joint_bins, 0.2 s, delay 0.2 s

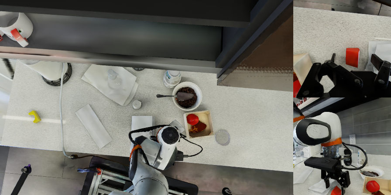R joints -2 -18 -7 -170 -3 152 -22, 315 -47 36, -1 0 -100, -26 97 1, 88. Camera 232 20 1462, 19 5 -98, 27 -96 0

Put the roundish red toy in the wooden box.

128 128 128 128 128 127 128 254
